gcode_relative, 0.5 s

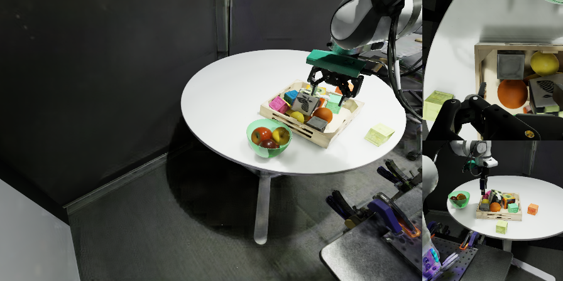R 517 -36 156, 0 0 -100, 96 29 0, 88. Camera 157 529 574, 65 -26 -71, -44 -90 -8

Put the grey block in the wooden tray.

G91 G1 X0.0 Y0.6 Z-0.1 A0.0 B0.0 C0.0 S87.8
